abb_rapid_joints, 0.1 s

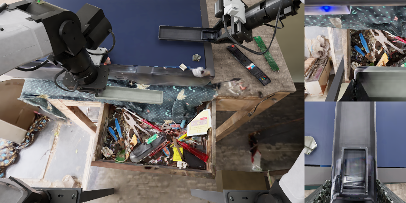R joints 1 123 115 -64 -36 -86, 481 -200 160, 24 60 -77, 96 -4 27, 47. L joints -27 100 83 -69 -4 -23, 299 170 115, 7 4 -100, -7 -100 -4, 1. Camera 53 2 552, 43 0 -90, 1 -100 0
T_ROB_R: MoveAbsJ [0.8,123.3,115.4,-63.9,-36.3,-86.3], vmax, fine, tool0;
T_ROB_R: g_MoveTo 47.3;
T_ROB_L: MoveAbsJ [-27.1,100.1,82.6,-69.4,-3.6,-23.3], vmax, fine, tool0;
T_ROB_L: g_MoveTo 1.4;

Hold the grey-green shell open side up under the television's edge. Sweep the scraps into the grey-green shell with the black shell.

T_ROB_R: MoveAbsJ [0.8,123.3,115.4,-63.8,-35.4,-86.4], vmax, fine, tool0;
T_ROB_R: g_MoveTo 3.3;
T_ROB_L: MoveAbsJ [-36.8,108.8,92.4,-66.0,-4.5,-34.6], vmax, fine, tool0;
T_ROB_L: g_MoveTo 0.0;
